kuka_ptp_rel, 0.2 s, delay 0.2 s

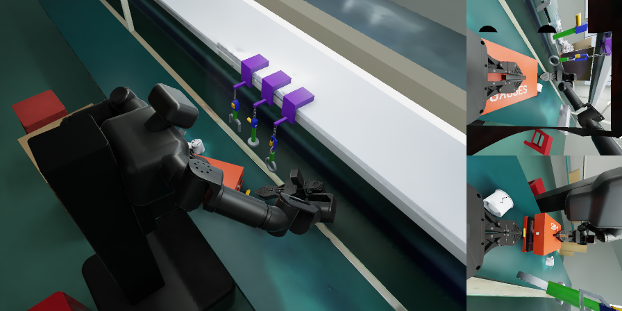R joints -61 -43 100 -54 -60 -46 98, 332 -153 69, -60 68 -41, 75 66 0, 0. L joints 62 27 -7 -161 -10 26 -28, 193 24 138, 53 -71 -47, -80 -60 0, 14. Camera -234 -789 1292, 37 54 -76, 82 -57 -1

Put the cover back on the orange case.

L: PTP_REL {A1 -0.07, A2 -0.14, A3 0.24, A4 1.46, A5 0.66, A6 -1.45, A7 0.03}
L: GRIP(0.0)
